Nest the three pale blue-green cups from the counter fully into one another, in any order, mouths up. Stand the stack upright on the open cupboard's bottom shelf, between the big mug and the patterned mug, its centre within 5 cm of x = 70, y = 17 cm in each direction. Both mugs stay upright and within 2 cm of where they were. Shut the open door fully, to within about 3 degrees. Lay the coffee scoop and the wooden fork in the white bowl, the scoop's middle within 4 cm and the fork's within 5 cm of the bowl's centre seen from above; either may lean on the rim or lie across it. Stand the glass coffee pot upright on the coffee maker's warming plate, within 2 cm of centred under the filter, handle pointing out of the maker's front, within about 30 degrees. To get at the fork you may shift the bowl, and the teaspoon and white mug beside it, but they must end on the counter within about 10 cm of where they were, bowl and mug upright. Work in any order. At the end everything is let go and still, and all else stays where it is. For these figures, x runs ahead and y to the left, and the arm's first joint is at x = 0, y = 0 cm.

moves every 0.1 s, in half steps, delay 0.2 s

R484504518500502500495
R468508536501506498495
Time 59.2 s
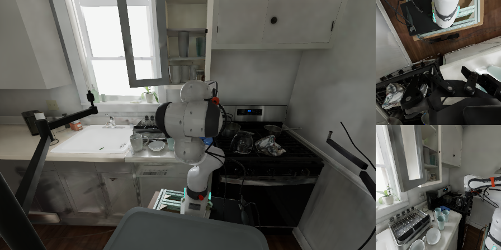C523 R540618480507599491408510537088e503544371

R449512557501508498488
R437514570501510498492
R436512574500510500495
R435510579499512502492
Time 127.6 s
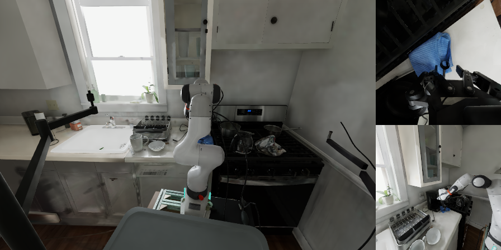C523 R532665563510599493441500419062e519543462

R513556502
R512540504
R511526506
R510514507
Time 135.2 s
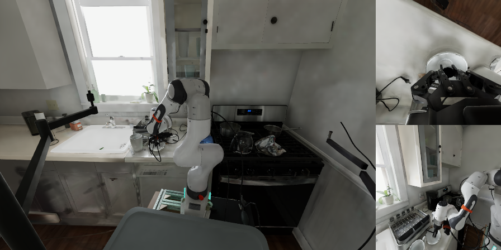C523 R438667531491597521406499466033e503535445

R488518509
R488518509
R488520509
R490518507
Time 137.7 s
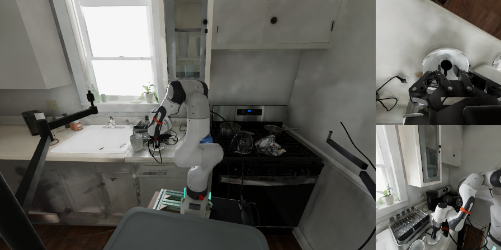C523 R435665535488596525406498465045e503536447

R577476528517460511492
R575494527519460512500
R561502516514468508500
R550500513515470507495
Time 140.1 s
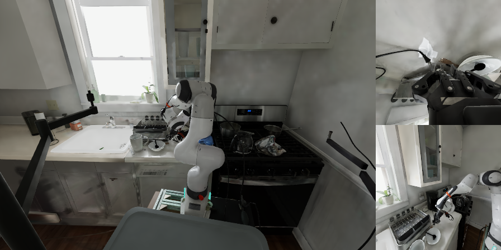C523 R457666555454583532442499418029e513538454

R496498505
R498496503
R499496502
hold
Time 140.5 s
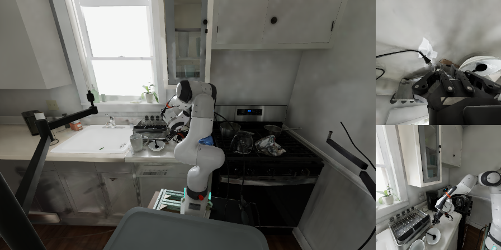C523 R457666555453582532442499418029e513538456

hold
hold
hold
hold
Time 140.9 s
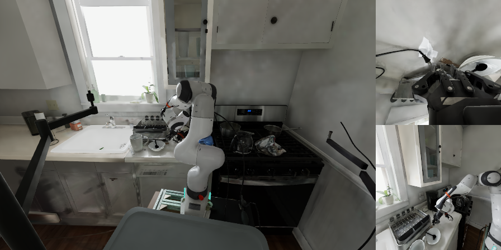C523 R456666555453582533442500418029e513538456

hold
hold
hold
hold
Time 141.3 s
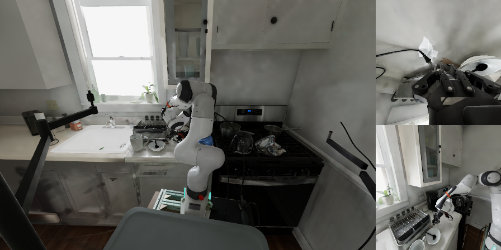C523 R457666555453582533442500418029e514538456

R492508507499500502471
R488514513499498502471
R482522517500498500475
R481528518500498500484
R479530517501498498494
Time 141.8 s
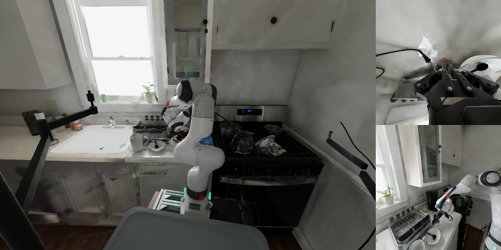C523 R456667556452581533442499418006e514539458

R478530516
R480524513
R486516509
R491508506
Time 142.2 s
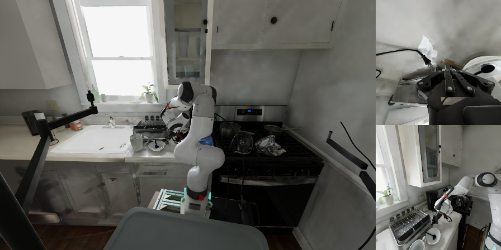C523 R454670558452581533442499418000e515542462

R495504504
hold
R497506500
R497510500
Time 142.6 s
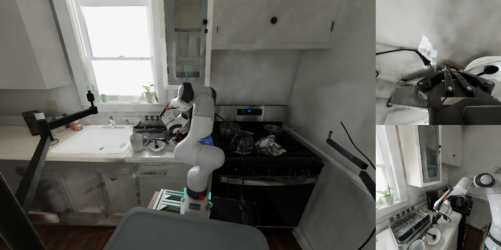C523 R453671559452581533442499418000e515543464

R499514502
R500518503
R500518503
R500520503
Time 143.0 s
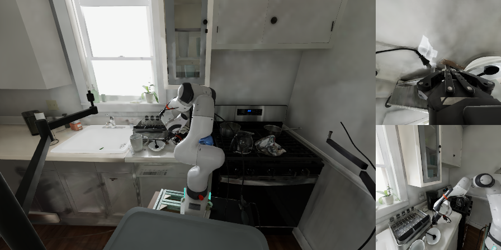C523 R452672559452581533443500418000e515544465

R499514502
R499508502
R499506502
R500506500
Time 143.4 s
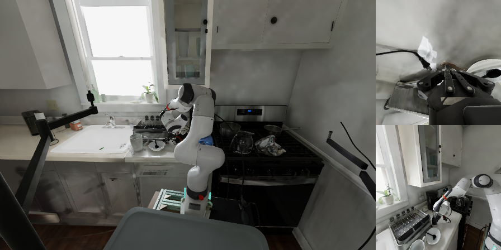C523 R452674560453582533443500418000e515545466

R501506498
R500506497
R500506497
R500506497
R500506497
R500504497
R500504497
R500504497
R501504498
R507504500
R515504504
R522504504
R530504507
R541504506497502500500
R549504505497506500500
R557504498497510500500
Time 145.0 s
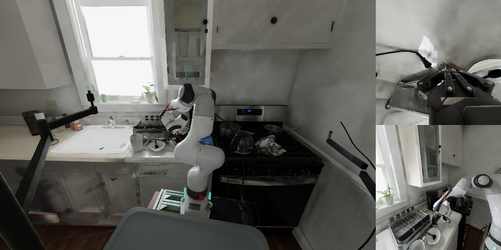C523 R453674561453581534442501418000e516545467

R562504492497512500500
R565502484498514499500
R569502479498516499500
R569502475498518496500
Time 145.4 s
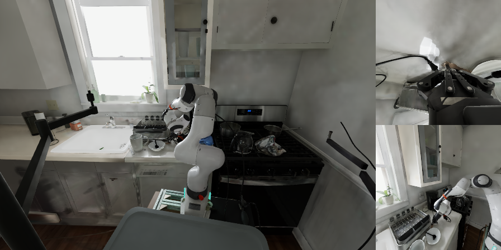C523 R458674562453581536438499421000e518545467

R571502473499518494500
R570500470498518493500
R573500470498518493500
R576500470498516493500
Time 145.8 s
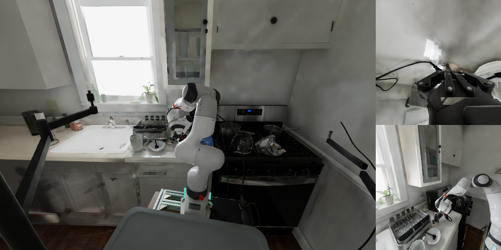C523 R465674562455580540431498427000e521545466

R580500471499516492500
R582500472499514492500
R582500472499514492500
R581498473500512493500
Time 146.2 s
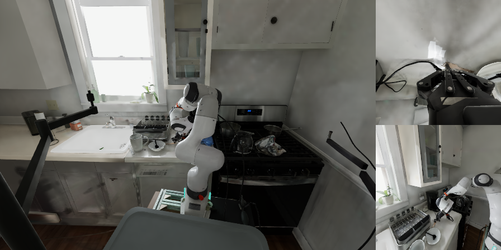C523 R471674561458580543426497433000e523544464

R581498473500512493500
R581498473499510494500
R581498473499510494500
R579498475499510494500
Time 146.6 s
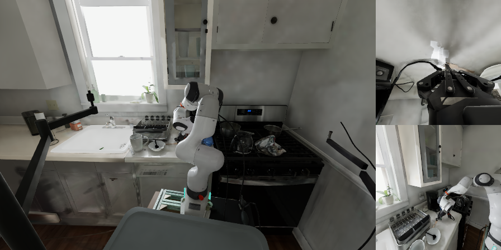C523 R478674560461580545422498438000e524543463

R578498474499510494500
R564498476499508494500
R561498476498506496500
R558498476500506497500
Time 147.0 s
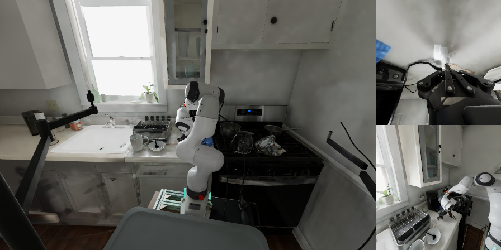C523 R486674559465581547419498442000e525542461

R560498478500506497500
R554498478500506497500
R553498477500506497500
R551498479500506497500
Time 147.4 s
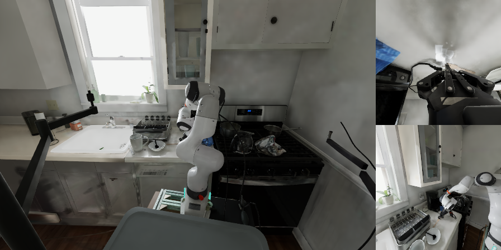C523 R490674559466581548418498443000e525541460

R551498479500504497500
R553498480500504497500
R553498480501504496500
R547498481
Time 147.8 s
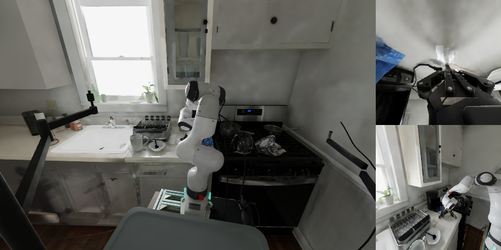C523 R492674558466581548416498445000e525541459

R542498481
R537498481
R535498481
R535498481
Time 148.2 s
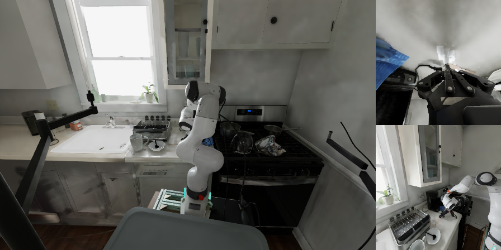C523 R494674558467581549416499446000e525540458

R535498481
R533498483
R533498483
R533498483
R533498483
R533498483
R533498483
R533498483
R533498483
R521488486
R510478490
R500470493498498496500
R489462494498494493500
R482462494495482486514
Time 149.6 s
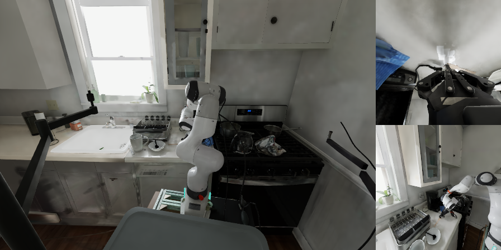C523 R494674558467581549416499446000e525540458

R479462491493474480505
R479466484491466476506
R480468477488462473500
R483468472485460473507
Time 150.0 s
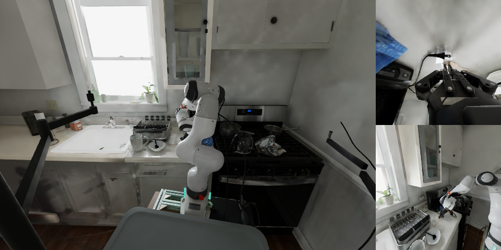C523 R491673560467584543422502437009e524540458

R486468472485458473500
R489468472486458472508
R490468477486460472500
R489466482486460472508
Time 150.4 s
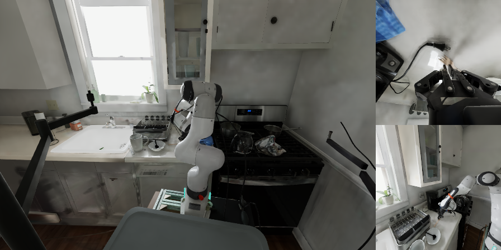C523 R486673558470590531440507420014e519539456

R488466486485460471505
R490468487485460471507
R490468490485460471500
R492470491486460469500
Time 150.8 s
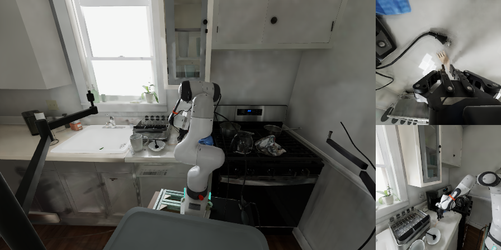C523 R482672556476595519462509408023e517538456

R495474494487462470500
R501480498491472476500
R503484500490476477500
R507484500490476477500
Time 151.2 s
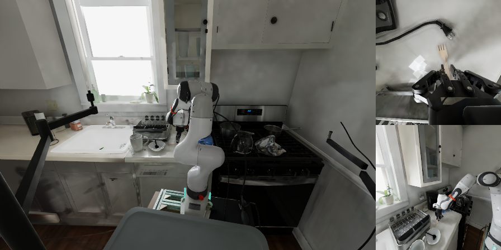C523 R477670555485599508488506401026e515539456

R507484500490476477500
R508482503491478478500
R510482503493480480500
R515482504496486482500
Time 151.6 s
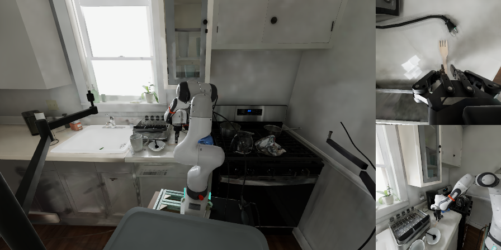C523 R475670554492600502501502400026e514540459

R519482505498492486500
R522480504498496489500
R526480502500500490500
R526480502500500490500
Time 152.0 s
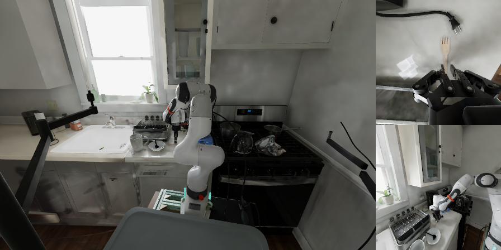C523 R473671554495600500507501400026e513541460

R524480501500500490500
R520480500499502492500
R513482500500502493500
R508486496
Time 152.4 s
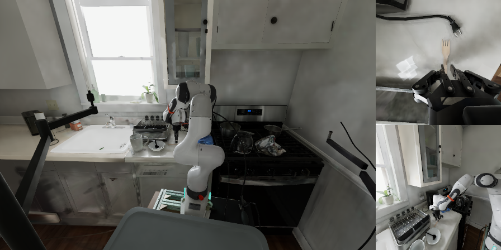C523 R476670555498600500508500400026e513541460

R504490495
R500496493
R502500494
R502504494
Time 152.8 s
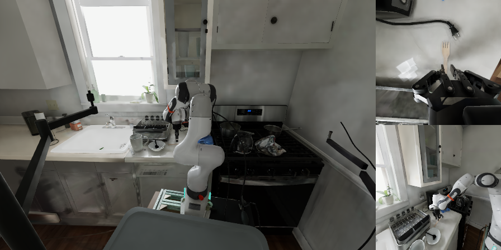C523 R476668555500600500507500400026e513540459

R502506494
R501504496
hold
hold
